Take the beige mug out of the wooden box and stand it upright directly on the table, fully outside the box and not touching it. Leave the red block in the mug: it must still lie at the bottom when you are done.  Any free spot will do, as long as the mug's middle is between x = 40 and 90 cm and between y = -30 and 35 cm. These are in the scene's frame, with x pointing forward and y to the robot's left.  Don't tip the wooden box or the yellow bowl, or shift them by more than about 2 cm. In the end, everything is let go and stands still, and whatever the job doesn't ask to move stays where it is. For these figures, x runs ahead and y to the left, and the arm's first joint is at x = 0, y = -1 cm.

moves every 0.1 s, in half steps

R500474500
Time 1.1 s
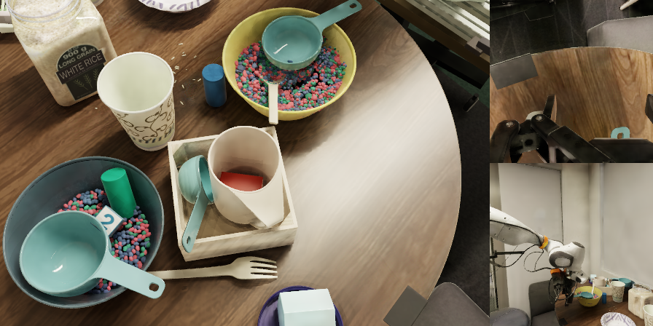C562 R544622389529595486548473417089e614520469

R500448500500500502500
R496408496501502510494
R494376492503504516494
R478366471505508522490
R465370450505508524494
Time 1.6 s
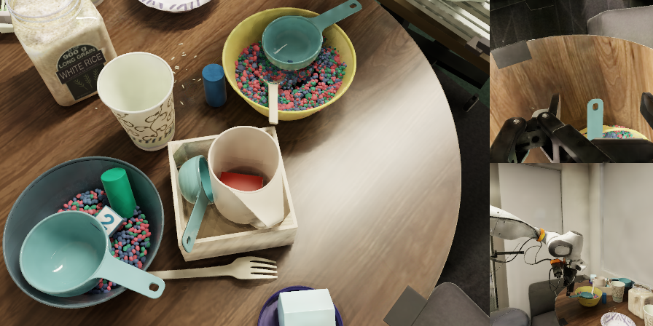C562 R541607385521596485549476416079e617520471

R454404437505508522490
R446440429507508518494
R442466427509506514500
R433488420509506514495
R427498414507506516495
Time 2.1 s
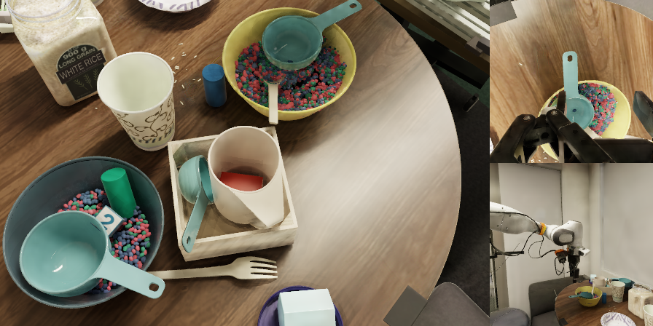C562 R533596373510598485549482415068e614520466

R425502410507506516500
R427504408507508516494
R429502408505508518494
R429502408505508518500
R429502408503506518495
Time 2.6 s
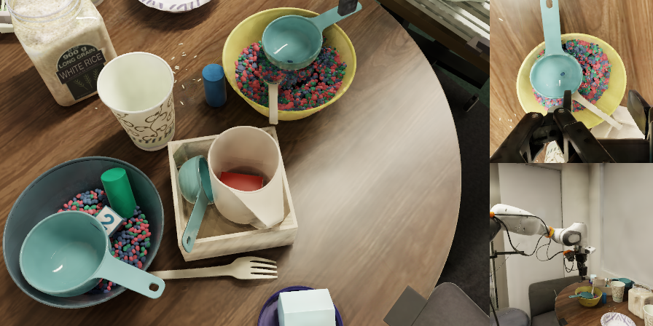C562 R522597357500599487548489413059e604521455

R429502408503506518495
R427502408503506518500
R429502408503508518494
R429502406503508516494
R429502406503508516500
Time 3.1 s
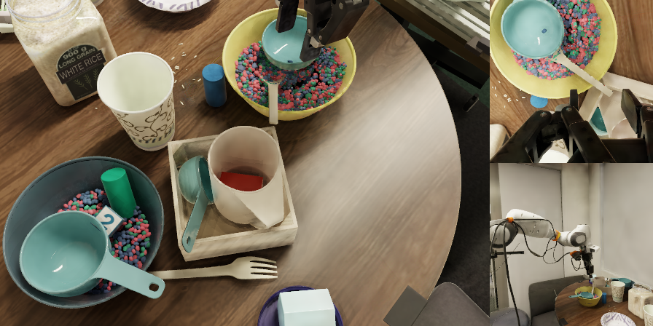C562 R512599343490599488546494411048e595525444

R444500429503506512500
R446500433503506514495
R448500439503506514495
R453498441501506514500
R457498444501506512500
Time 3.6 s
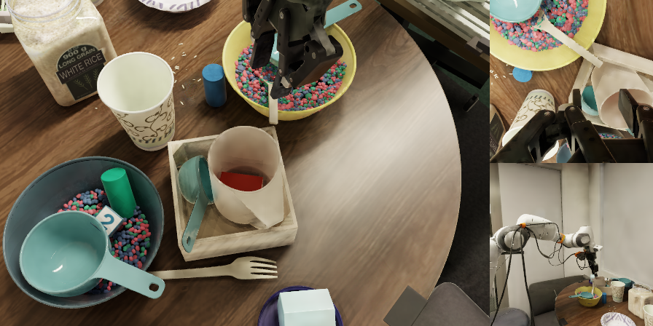C562 R504600332483598490545498411043e588530436

R463498456501504510500
R468496464501504510500
R470496470500504508500
R472494472500504508500
R474496473500504508500
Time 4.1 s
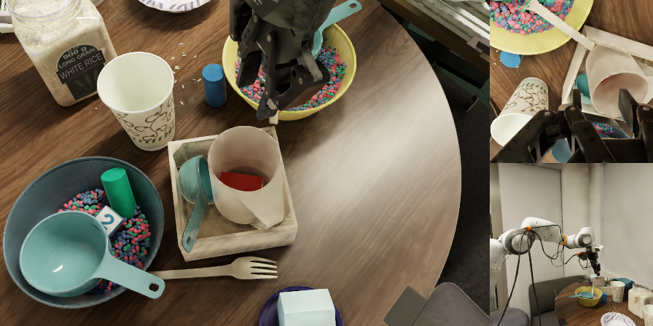C562 R501600327480597490544500410043e585533431

R475496475502504508500
R477496475502504508500
R477496477502504506500
R481496485502504506500
R483496491502504504500
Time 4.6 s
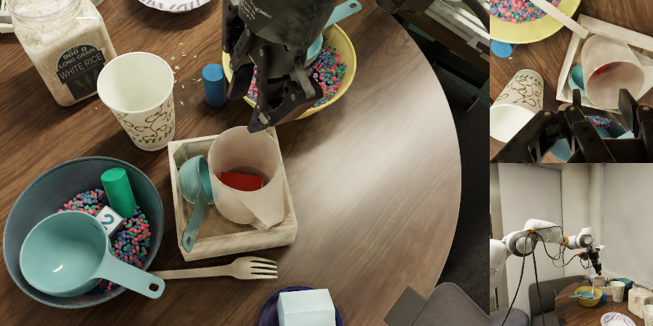C562 R499600323478597490544500410043e584535429

R488496497
R490494499
R492494498
R492496500
R494498500
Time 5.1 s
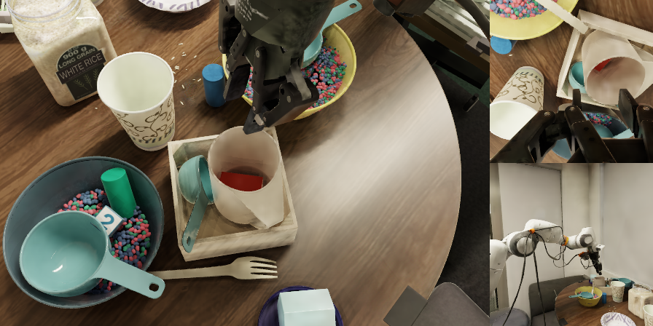C562 R498600323477597490543501410043e583536428

R496500500
hold
hold
hold
hold
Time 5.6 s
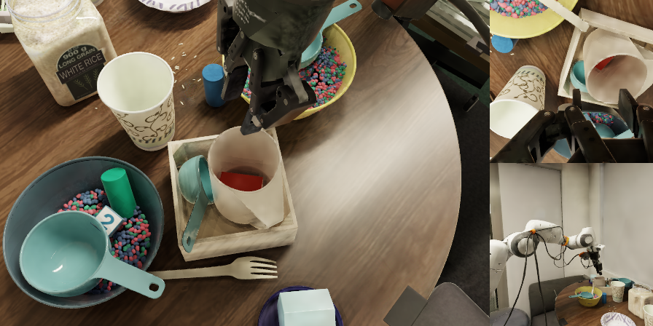C562 R497600323476597491542502409043e583536427

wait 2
R496526504
R492548506
R492550506
R490556505
R490550501
R490544501
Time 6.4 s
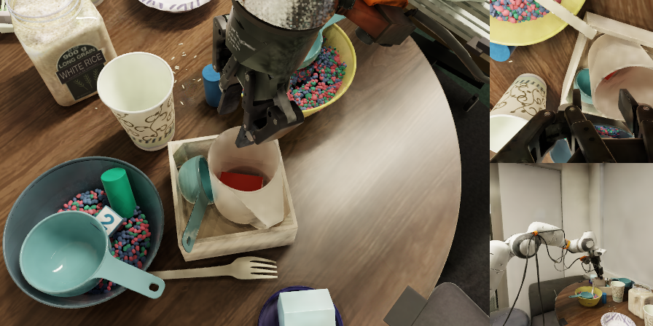C562 R495608323477597493542503409043e582538426

R492538500
R492532500
R494526500
R494524500
R494522500
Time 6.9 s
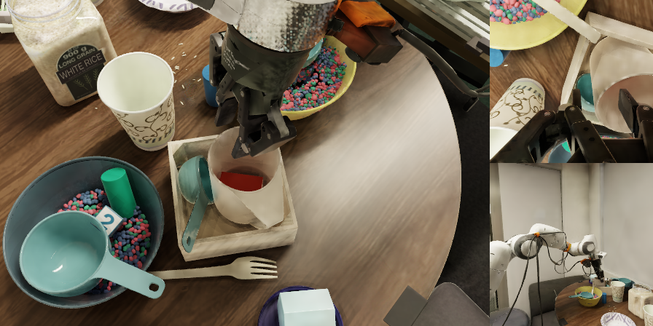C562 R494614323477597493542503409043e581539425

R494524500
R494522500
R496516502496500502460
R496510502496500502460
R498506502496500502461
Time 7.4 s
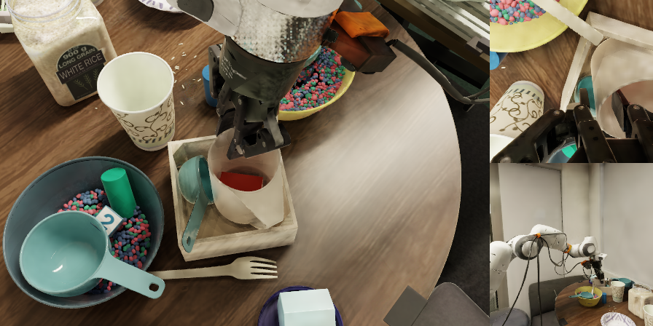C562 R494616323477597493542504409024e580539424

R498504502496498502471
R498504502494498502481
R500504504496500502491
R502504508498500500495
R506504508500500500495
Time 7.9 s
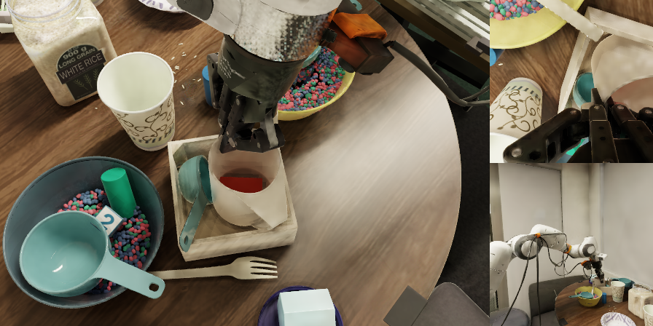C562 R493616322476597491542502409005e580539425

R504504508500500498495
R504504508
R504504506
R504504506
R504504504
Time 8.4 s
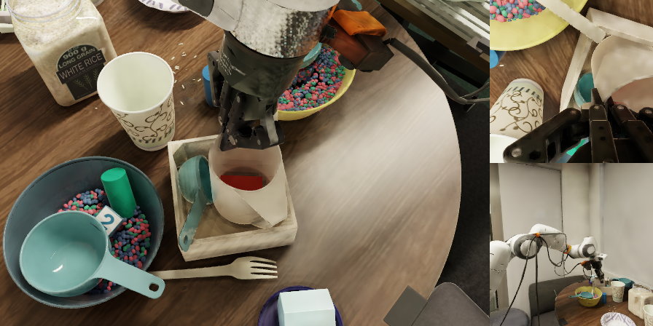C562 R493616323476597491542502409005e581538426

R504504502
R504504502
R504504502
R504504502
R504504502
R504504502
R504504502
R504504502
R504504502
R504504502
R504504502
R504504502
R504504502
R504494500
R504486500
R502468500
R500448496
R496418492
R493388484
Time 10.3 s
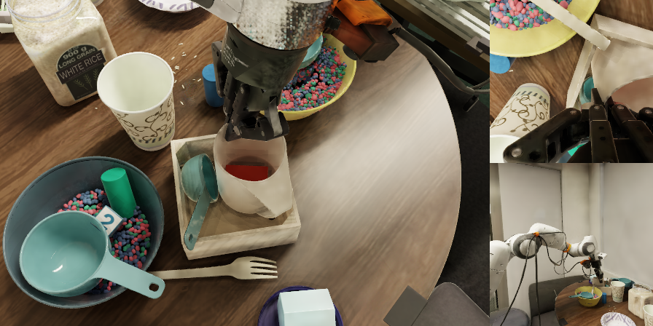C562 R495613326478597494541504409005e581538426

R491374480494498504495
R491374478492496504495
R491404478492496502495
R491434476494496502495
R491458476494496502495
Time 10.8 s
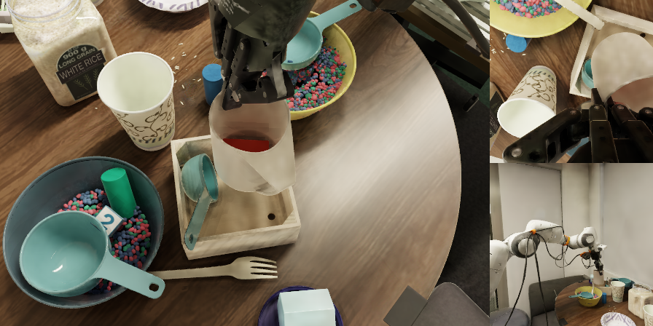C562 R495600326477597494540504409005e582537427

R491468474494494502495
R491470474494494502495
R491470474492496502495
R491472474492496502495
R491478478494498500495
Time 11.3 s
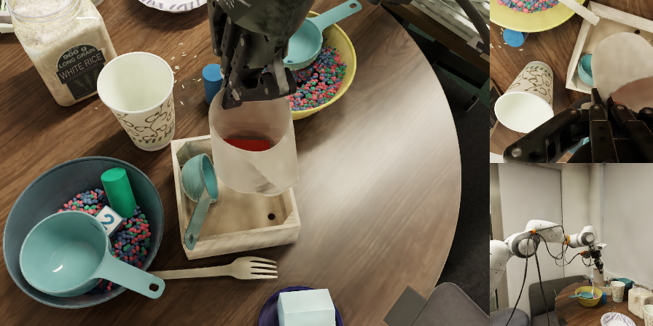C562 R494598325477597493542503409005e582537427

R491488484
R492496492
R494500498
hold
hold
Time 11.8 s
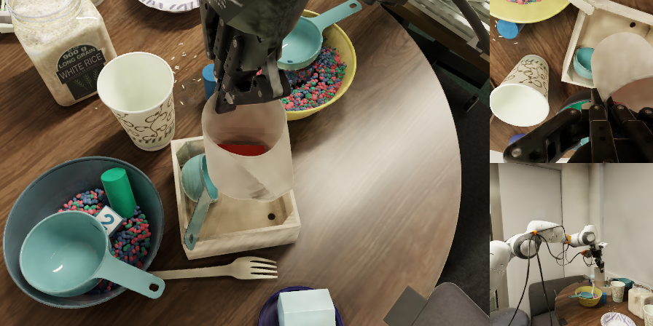C562 R493596323476597491542502409005e581538426

R502498504
R504498504
R502500504
R502500504
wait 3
R530500502
R556500503
R584500503
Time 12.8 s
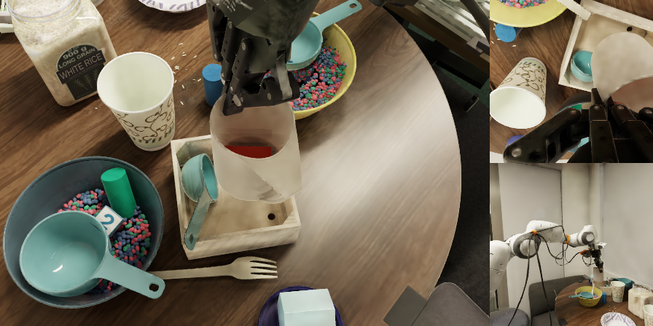C562 R496596322477597491543502410005e582537426

R601498506
R597496510
R597498512498504504495
R597500514496504504495
R599504512496504506495
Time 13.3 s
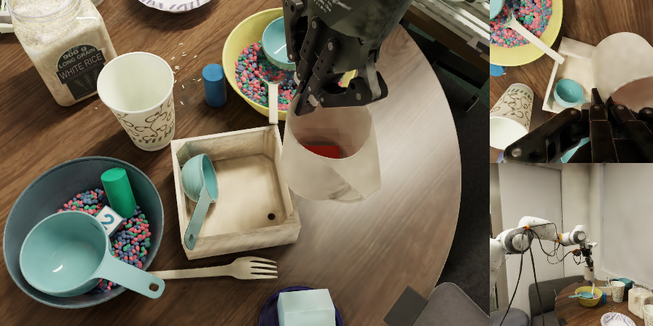C562 R514596321479597492544502410005e590532430

R571504514496506506495
R565520514498506508495
R561534513498504508495
R563546510498504508495
R547560509498504508495
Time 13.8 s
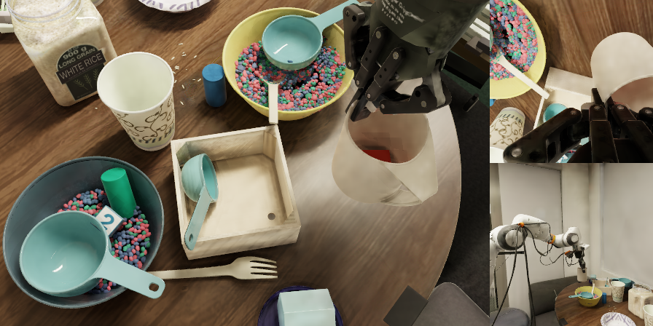C562 R528601322480598492544501410005e595528435

R527564510497504510495
R509562510497504510495
R501548510497504510495
R498538508499504510495
R496528506497504510495
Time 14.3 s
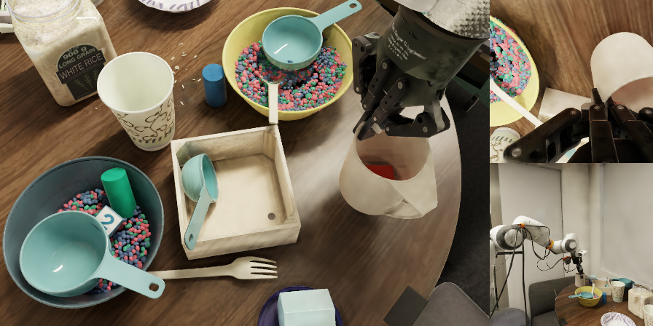C562 R531611323480598492543502410005e596528435

R496524502496502508495
R494522502496502508495
R494522502496502508495
R492516500496502508495
R492516500496504508495
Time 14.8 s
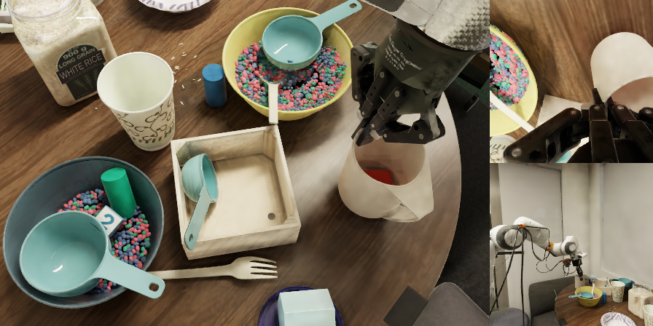C562 R531615323480598492544501410005e596528435

R492518498496504508495
R490516499496504508495
R490514499498502508495
R490508497499502510495
R490506497499502510495
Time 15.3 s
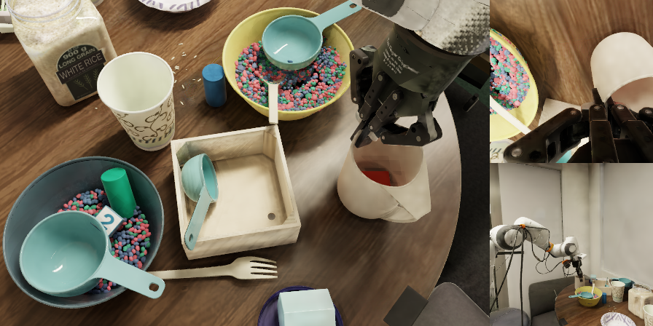C562 R531617324480598492543502410005e596528435

R490506495496502508495
R492506494496502508495
R496506496498502506495
R498504498
hold
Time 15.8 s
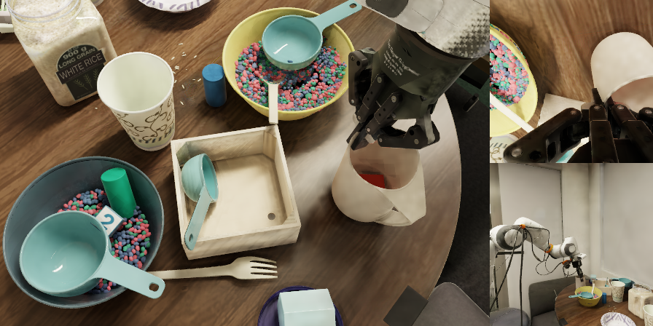C562 R530617323476597491542502409005e596528435

R500504500
R500504502
R500504502
R500504502
R500504502
R500504502
R500504502
R500504502
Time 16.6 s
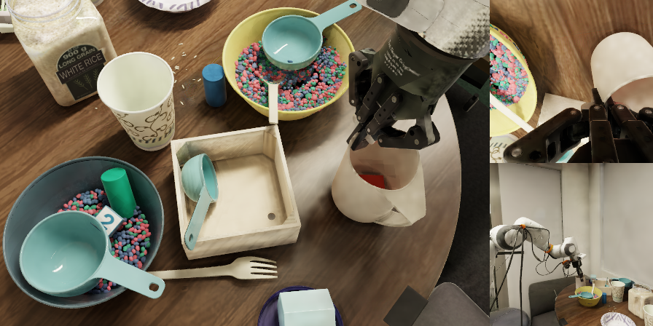C562 R530617323476597491542502409005e596528435

R500504502500500500535
R500504502500500500535
R500504502500500500532
R500494496498500500523
R498488494498500500513
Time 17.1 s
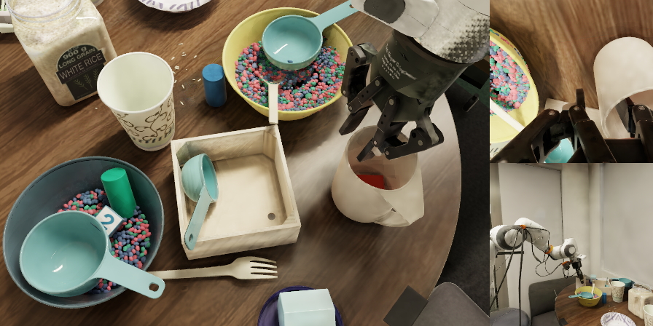C562 R530619324476597492542503409039e596528435

R498486494
R500488496
R500488496
R500492498
R502494500
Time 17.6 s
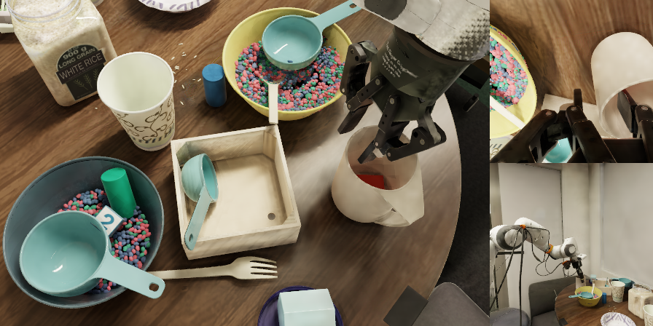C562 R530618323476597490542502409041e596528435

hold
R502500504
R504500504
R508480506
R514458507
R523422509
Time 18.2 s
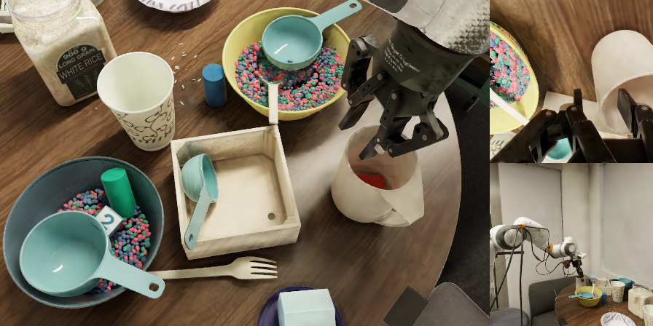C562 R530614323475597491542502409041e597527436

R533396510
R537390512
R539394512
R529432508
R518468503
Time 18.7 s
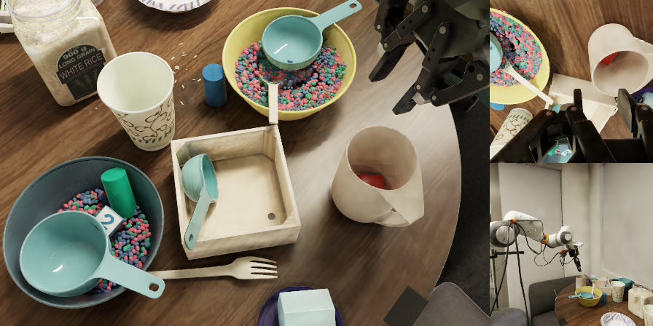C562 R534595325474596491541503409041e601525441

R510496499
R508508496502496496500
R506508496
R504506494
R502504496
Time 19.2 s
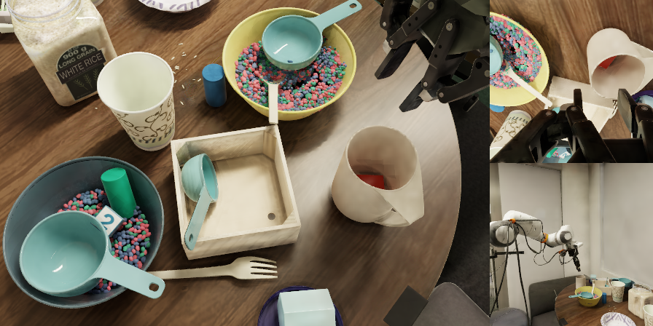C562 R536596325476597491542503409041e601525441

R500500496
R498498496
R498498496
R498498498
hold
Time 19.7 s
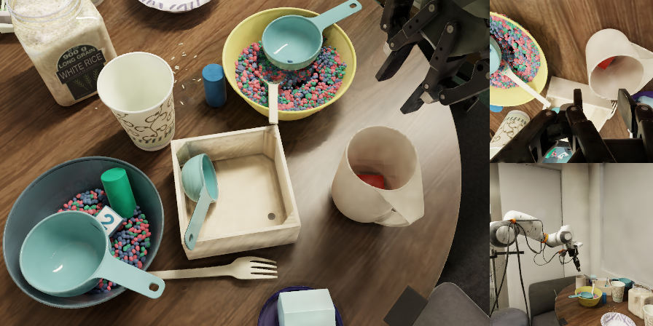C562 R536596325476597491543502410041e601525441

hold
hold
hold
hold
hold
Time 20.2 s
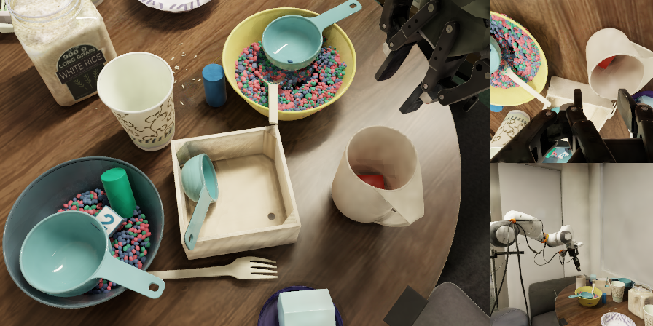C562 R536596325476597491543502410041e601525441

hold
hold
hold
hold
hold
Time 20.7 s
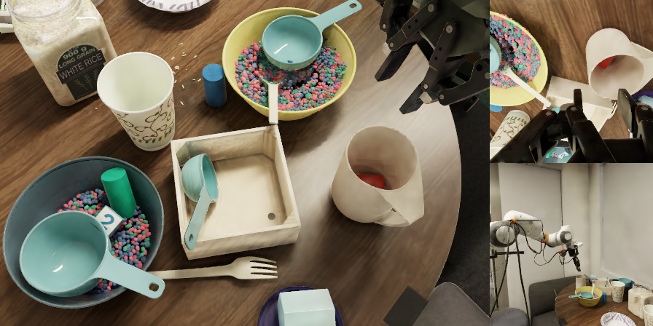C562 R536596325476597491543502410041e601525441

done
